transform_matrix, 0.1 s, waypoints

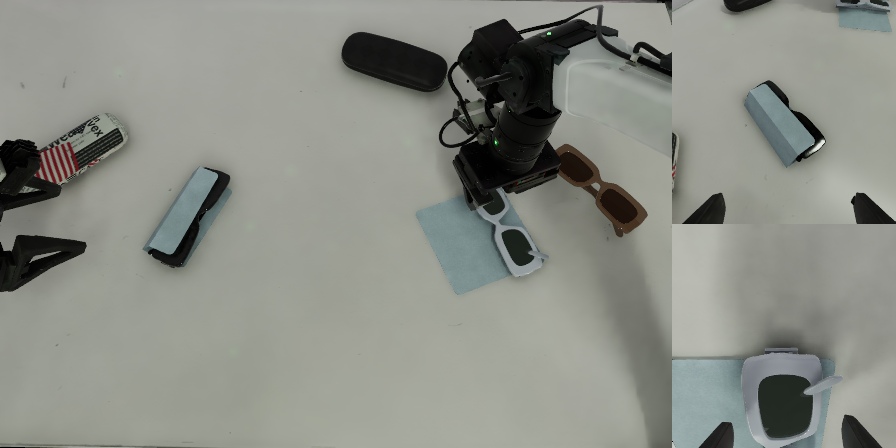R 383 -208 40, -2 -1 -100, 37 -93 0, 60. L 298 296 137, 41 -71 -58, -86 -50 1, 77. Camera 2 -2 712, 45 0 -89, 0 -100 0
right matrix: 0.930 0.368 -0.020 0.383 0.368 -0.930 -0.006 -0.208 -0.021 -0.002 -1.000 0.040; gripper: 0.060
left matrix: 0.299 -0.863 0.407 0.298 -0.492 -0.505 -0.710 0.296 0.818 0.012 -0.575 0.137; gripper: 0.077

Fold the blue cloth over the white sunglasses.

right matrix: 0.925 0.381 -0.006 0.373 0.381 -0.925 0.005 -0.197 -0.004 -0.007 -1.000 0.071; gripper: 0.056
left matrix: 0.304 -0.862 0.405 0.298 -0.494 -0.506 -0.707 0.296 0.814 0.015 -0.580 0.137
